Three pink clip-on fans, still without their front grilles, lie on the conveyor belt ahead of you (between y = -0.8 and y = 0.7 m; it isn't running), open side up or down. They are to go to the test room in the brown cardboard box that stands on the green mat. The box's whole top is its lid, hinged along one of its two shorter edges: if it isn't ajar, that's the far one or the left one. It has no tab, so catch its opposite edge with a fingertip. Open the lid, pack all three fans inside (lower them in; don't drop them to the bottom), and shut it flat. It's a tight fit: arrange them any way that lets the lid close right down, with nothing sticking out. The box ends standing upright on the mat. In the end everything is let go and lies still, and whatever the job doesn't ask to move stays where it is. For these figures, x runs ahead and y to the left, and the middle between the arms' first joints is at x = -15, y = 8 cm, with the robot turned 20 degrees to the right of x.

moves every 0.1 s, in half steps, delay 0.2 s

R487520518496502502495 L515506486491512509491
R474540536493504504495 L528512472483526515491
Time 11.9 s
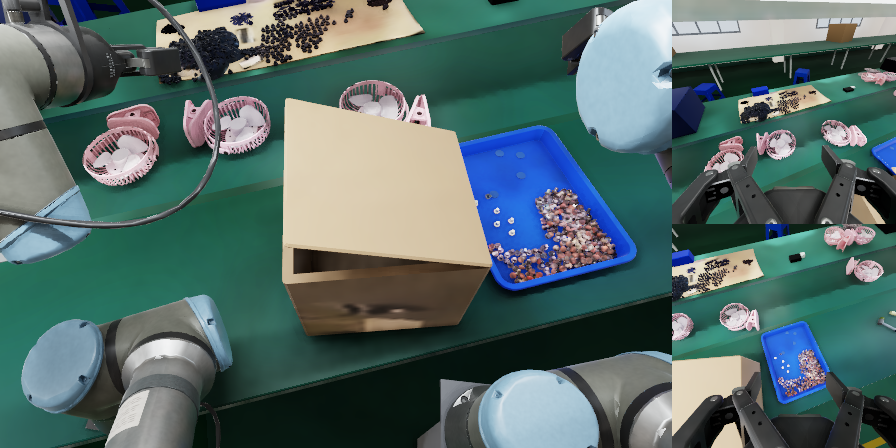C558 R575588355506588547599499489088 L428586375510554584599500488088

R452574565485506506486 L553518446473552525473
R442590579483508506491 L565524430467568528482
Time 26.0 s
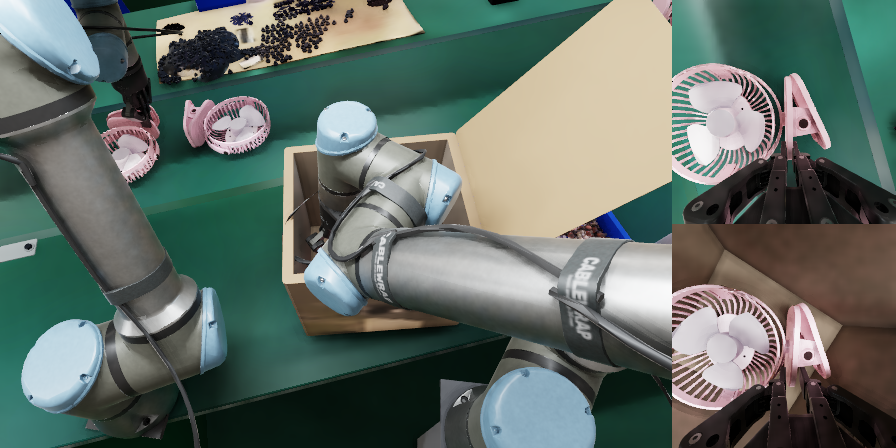C558 R490671340493599493417490445022 L372674435485599500504501600009

R498348501 L523428457509504504491
R498346501 L540438425514506506491
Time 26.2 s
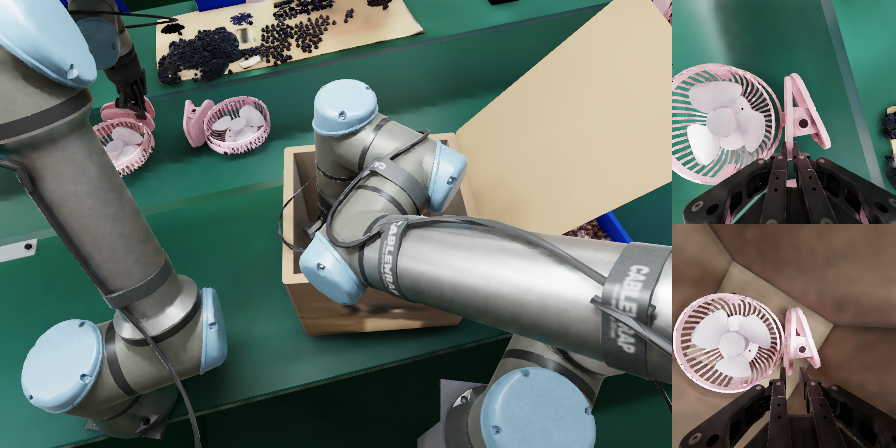C558 R490661340493600493417490445022 L372667435485599500504501600009

R498348501 L561450390518508509491
R498352501 L563454382518506509491
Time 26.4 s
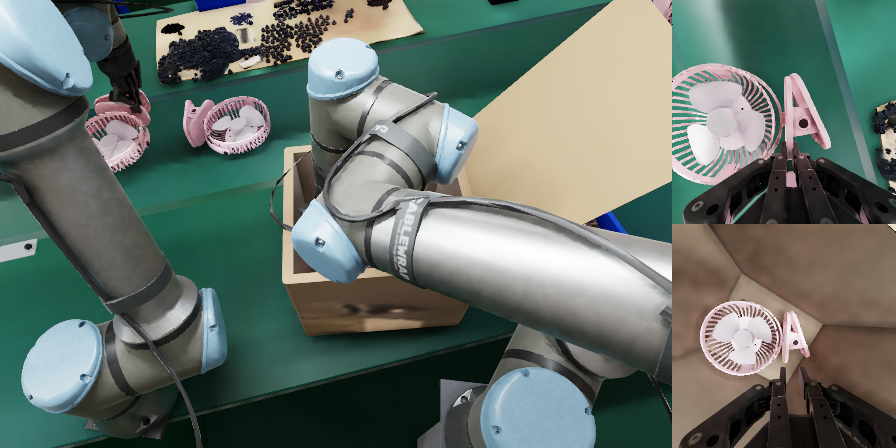C558 R490647340493599493417490445022 L374661431484599503505498600009

R524368503499494507500 L568456375519508511491
R549380508499490512500 L570456379518508509491
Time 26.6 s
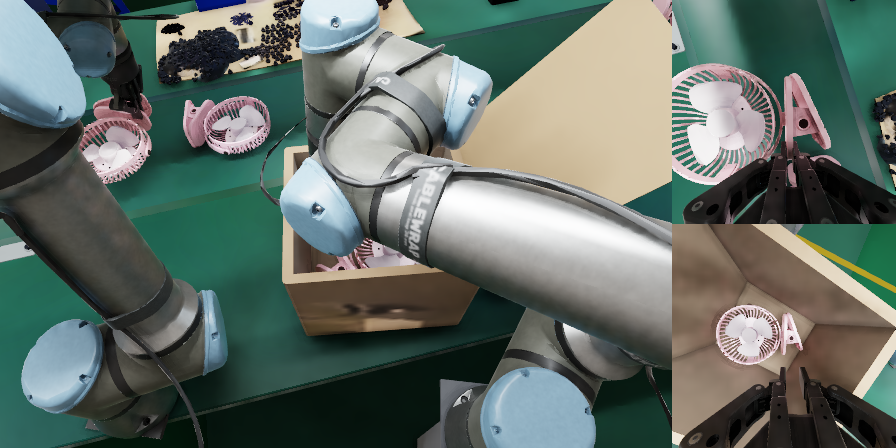C558 R490634340493599493417490445022 L379656421482598509508493599009

R581388513499484516500 L579452387515512508491
R592386513500482518500 L587450394511514508491
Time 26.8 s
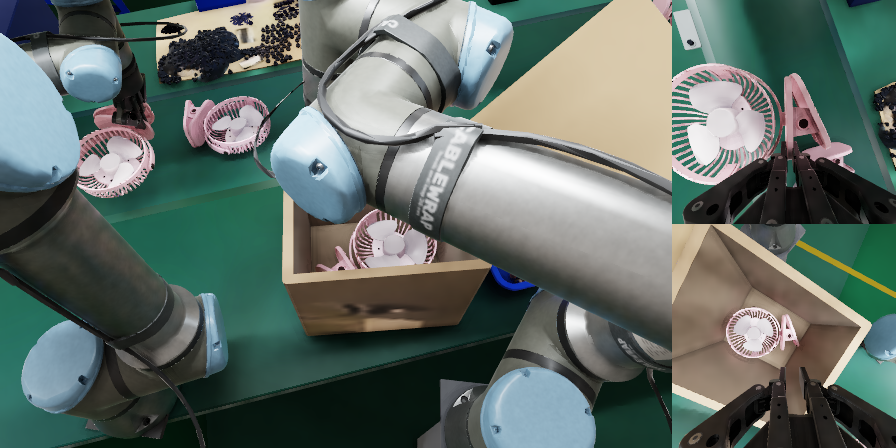C558 R492622340491599493418488443022 L386652409479597515510487599009

R604388514499478521500 L597444405506516508491
R604390514500478522500 L605440410505518506491
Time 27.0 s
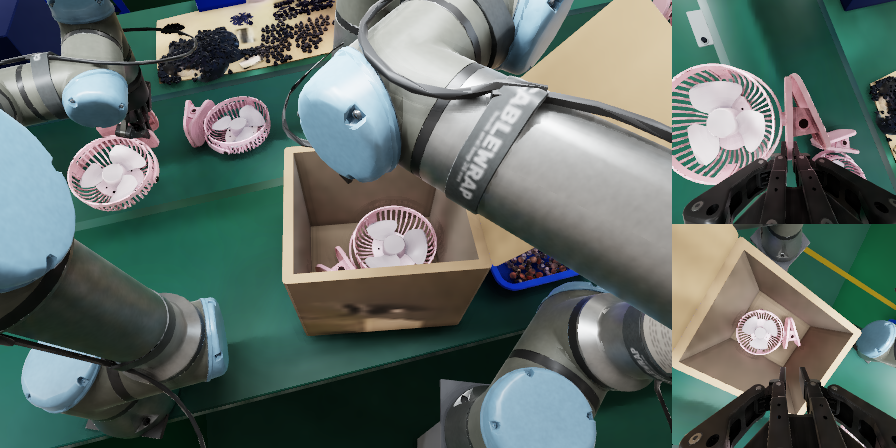C558 R500612341486599492422484439022 L393648399477595520515483597009

R605392516500478522500 L611436423503520505491
R607392515502480521500 L614436428500522504491
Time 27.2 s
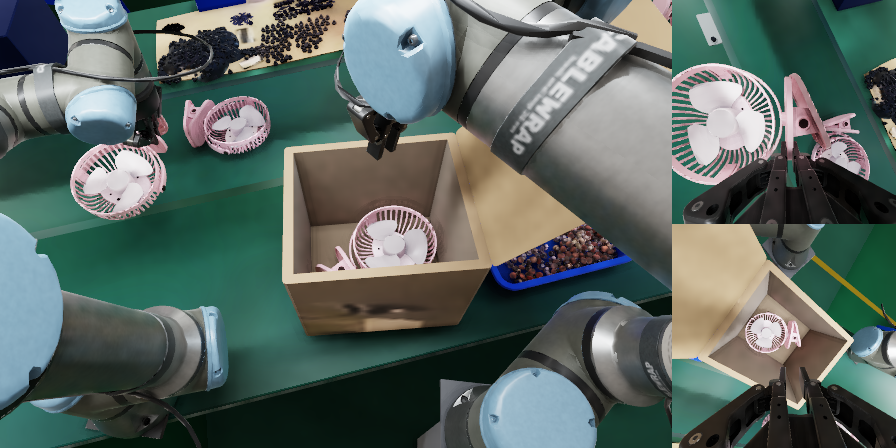C558 R509602343480598490428479434022 L402643390476594523520482596009

R612398517503480523494 L617432438498522505491
R616404515503480523494 L619428443497524504491
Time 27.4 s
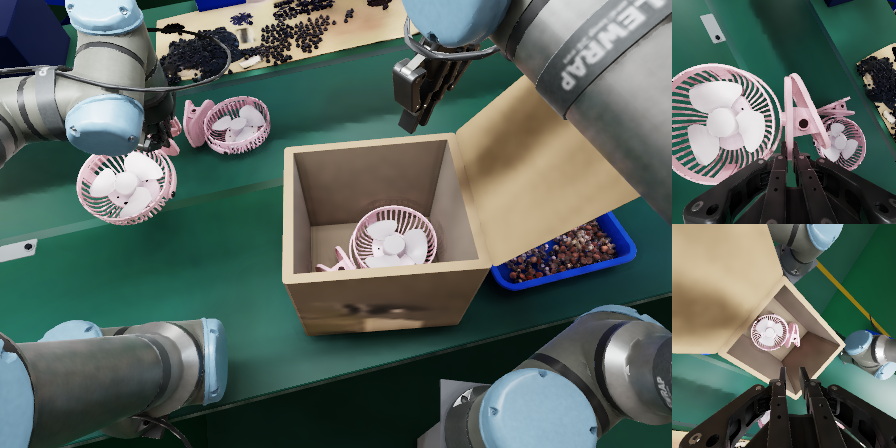C558 R519592344474596489434474430022 L412638383476594525527481595009

R623414516504478525494 L623428450496524505491
R624418515506478524500 L623430455493526504491
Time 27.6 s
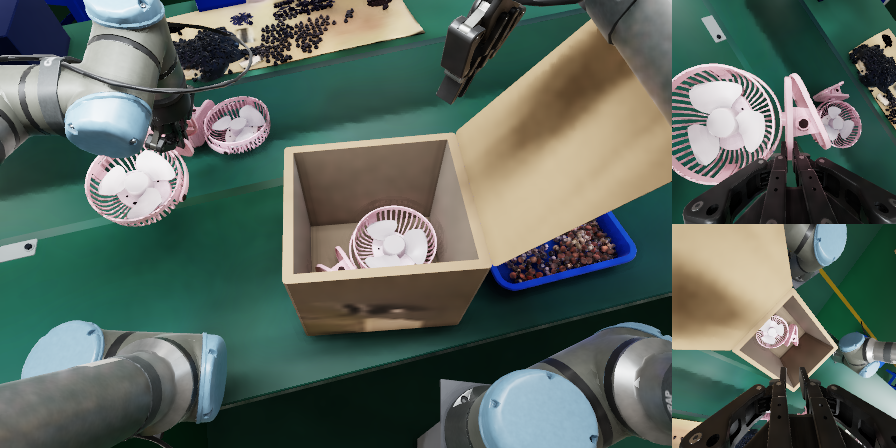C558 R529583346468594488441470425018 L423632377477594526534483593009

R633432515508480525500 L626434456494526501491
R638442515508480525500 L627438455493524499491
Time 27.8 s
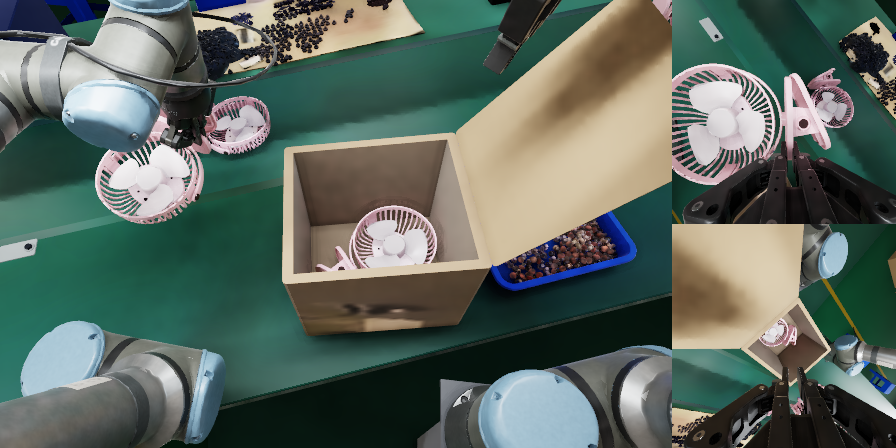C558 R540575347462591486448467421015 L434625373478594526541485590009

R644462514508482525500 L634446454495524498491
R646474513508482525500 L635450453495522498491
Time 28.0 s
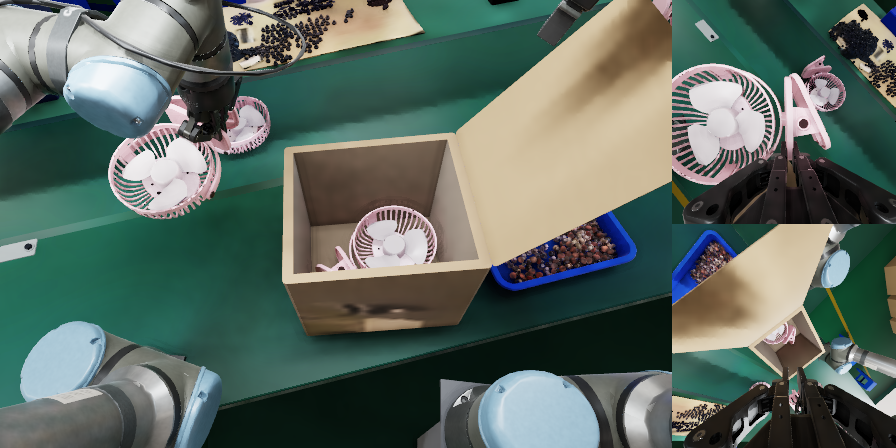C558 R553569348456589486456465417015 L446619369479594526549487586009

R648496512511482526494 L637458452495522496491
R648510512512482528494 L637462452495520494491
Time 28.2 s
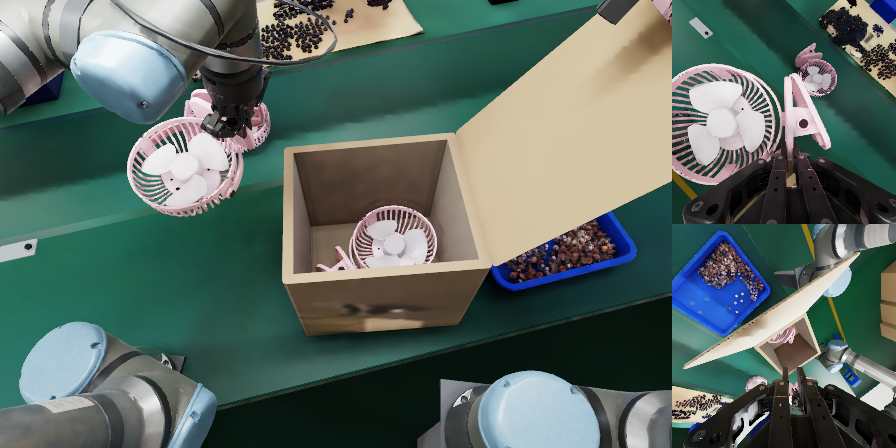C558 R566565349450585485464464414015 L458614365482595525555489583009

R618538511510482533492 L639470451495520494491
R590556510508482537500 L639474451495520494491
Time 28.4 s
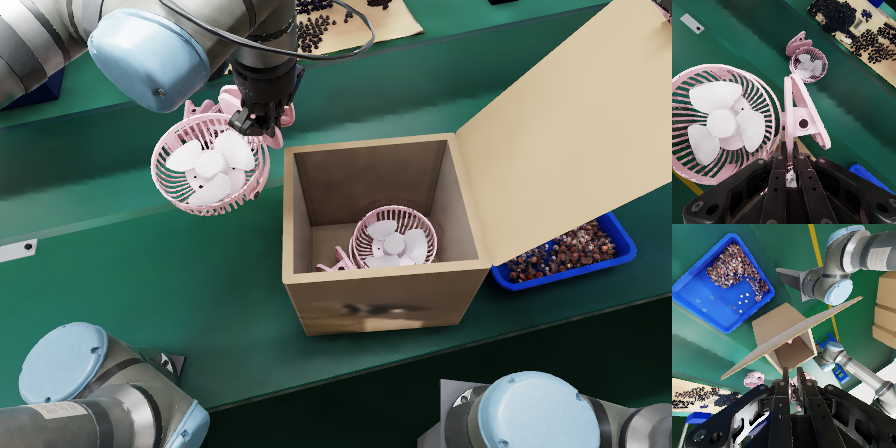C558 R579565350443581485472464411012 L470611360485596525560489579009

R520584508503482541493 L641480450495520491491
R473596509499482541495 L641484450495518491491
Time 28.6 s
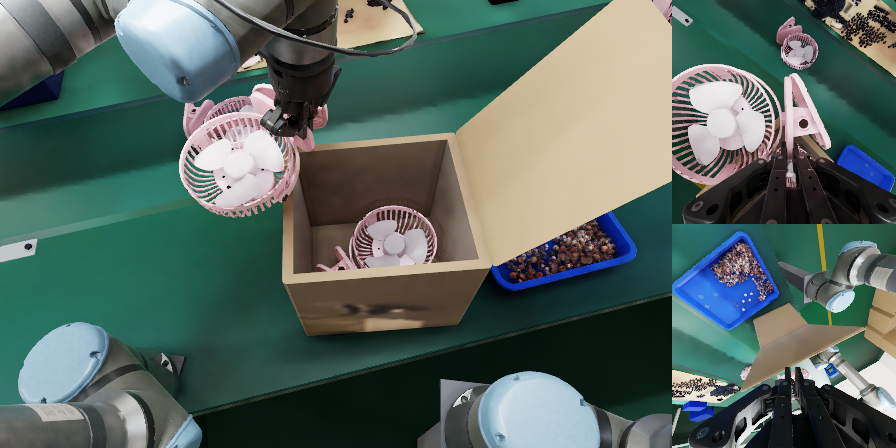C558 R590569351436575484481464409008 L483608356488596524565489575009

R440586506497486533495 L641490450497516490491
R446562505498490521500 L637494452497516490491
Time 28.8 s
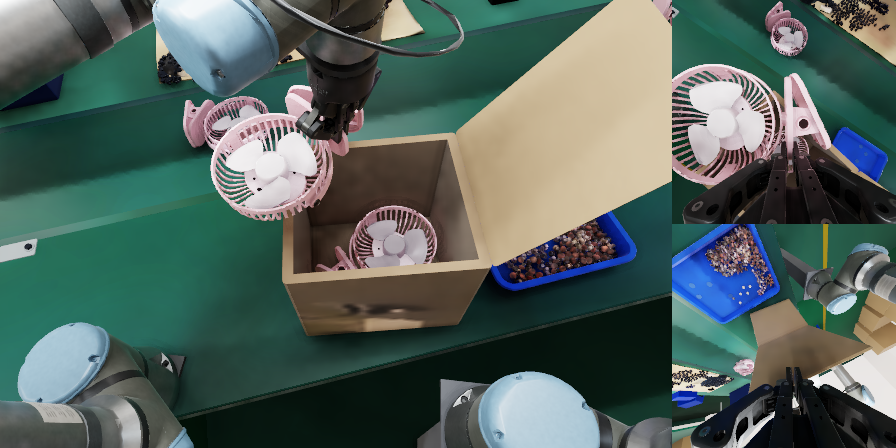C558 R592576352428566480491463407004 L496606351492597523569489571009

R469530500498496510500 L609498462499512489491
R486510498 L582498471498510492491
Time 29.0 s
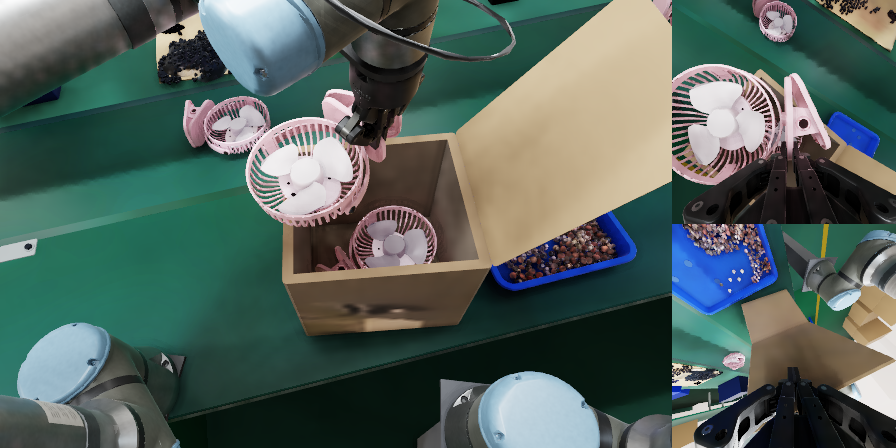C558 R587584353422558476499462408002 L508605347496597522572487568009

R500498500 L540500486
L519498493
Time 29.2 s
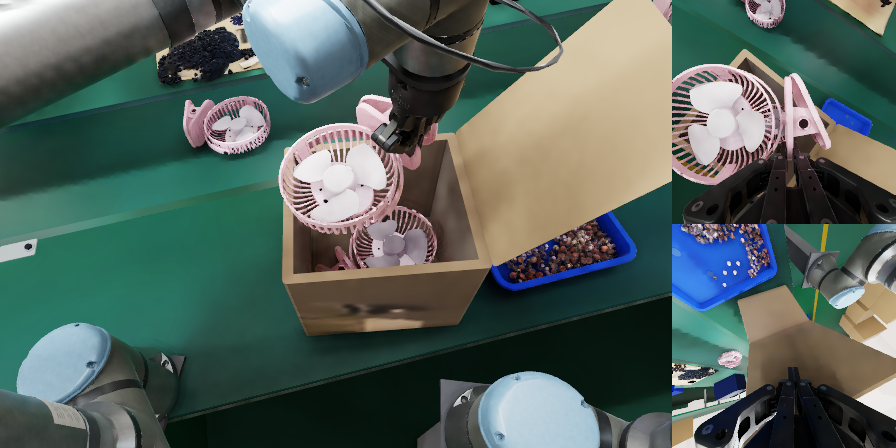C558 R584587353421556475501461408001 L518605343500598522575485565009

hold
hold
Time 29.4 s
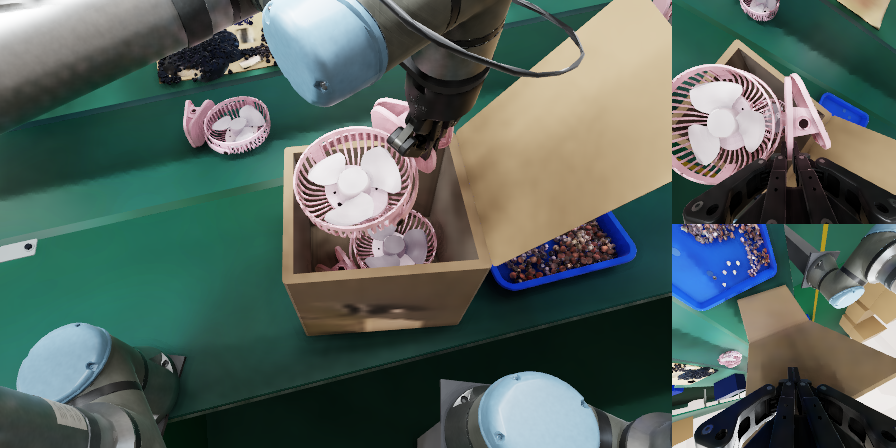C558 R584587353421556475501461408001 L522606342501598522575485564009

hold
L499520498
L495540496500498500491
L495580496
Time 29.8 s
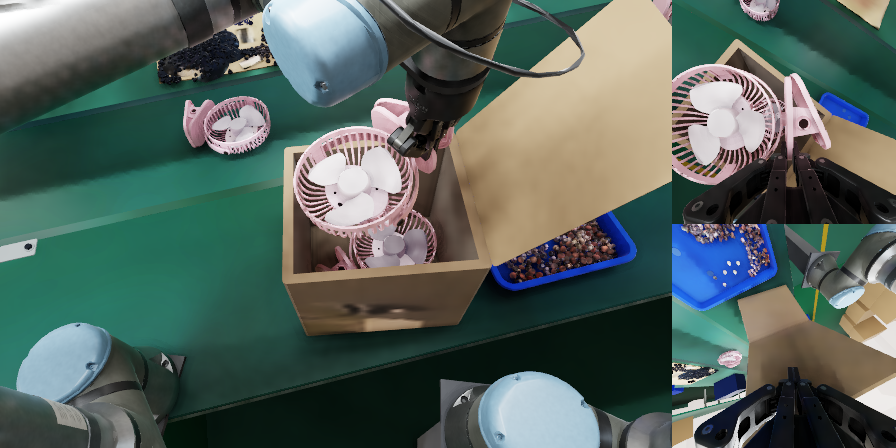C558 R584587353421556475501461408001 L522606342501598522575485564009

L498598496
L500618500
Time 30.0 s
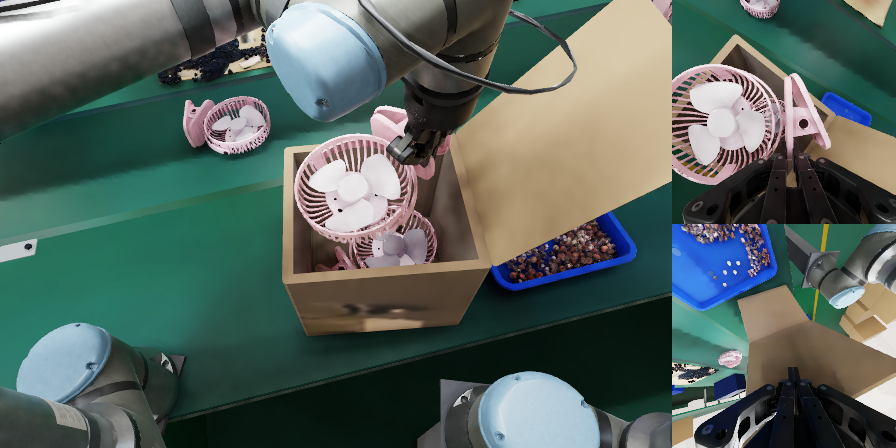C558 R584587353421556475501461408001 L521610342501598521575485564009

L500622500
L498622501
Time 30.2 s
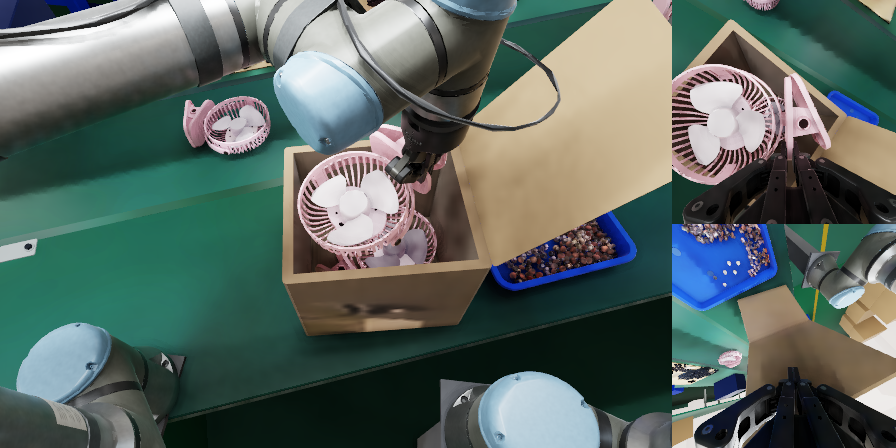C558 R584587353421556475501461408001 L521620342501598522575485565009

L498616501
L500594500
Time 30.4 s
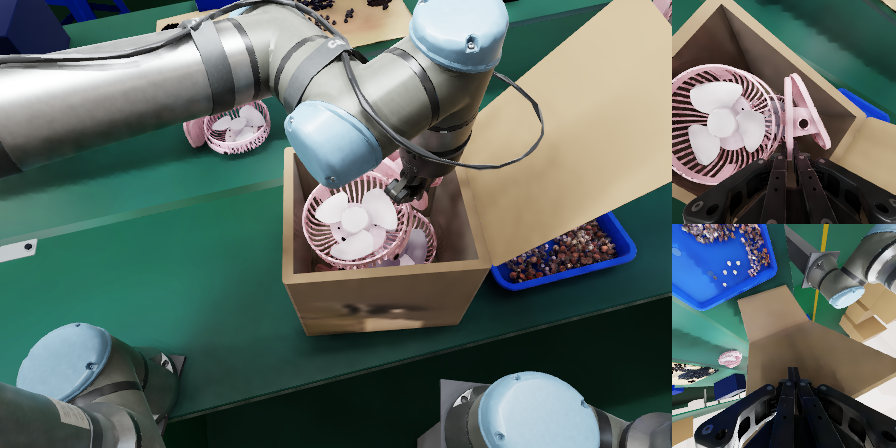C558 R584587353421556475501461408001 L521631341501598522575485565009

L500578500
L500556500
